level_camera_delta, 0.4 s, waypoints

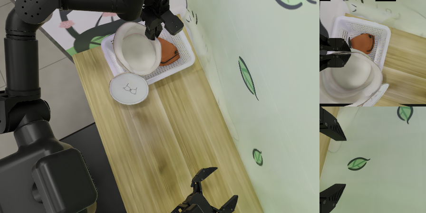R 236 977 -98, 78 27 56, 58 0 -81, 108. L -27 1011 437, -4 100 -6, -78 -7 -62, 6. Camera 1243, 0 99 16, 100 0 0

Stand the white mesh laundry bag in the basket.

L500499507499502500494
